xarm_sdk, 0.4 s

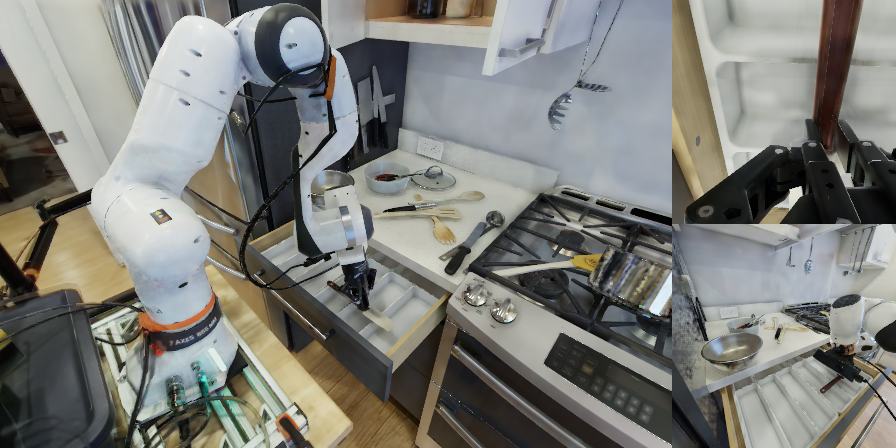R 409 -61 -86, -4 -32 -95, 100 7 -7, 17. Camera -41 -505 637, 52 63 -58, 76 -64 -2
arm.set_servo_cartesian([409.1, -60.8, -85.9, -175.9, 18.2, 95.3])
arm.set_gripper_position(167)

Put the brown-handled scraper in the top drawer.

arm.set_servo_cartesian([408.7, -60.7, -85.3, -175.9, 18.1, 95.3])
arm.set_gripper_position(305)
